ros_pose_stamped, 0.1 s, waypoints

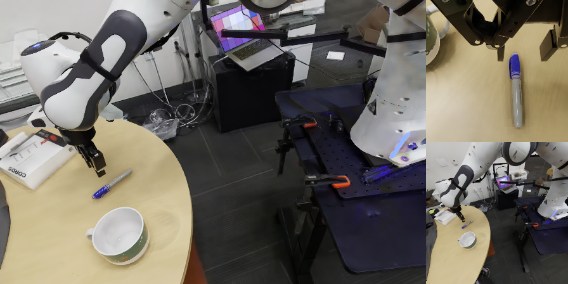R 760 -60 101, 6 6 -100, 66 -75 0, 51. Camera 421 454 645, 1 -71 -70, -99 9 -11
pose: {position: {x: 0.7604, y: -0.0595, z: 0.1009}, orientation: {x: -0.934, y: -0.354, z: -0.041, w: 0.018}}
gripper: {position: 0.0506}

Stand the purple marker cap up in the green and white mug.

pose: {position: {x: 0.7777, y: -0.0464, z: 0.0497}, orientation: {x: -0.938, y: -0.344, z: -0.039, w: 0.015}}
gripper: {position: 0.0497}
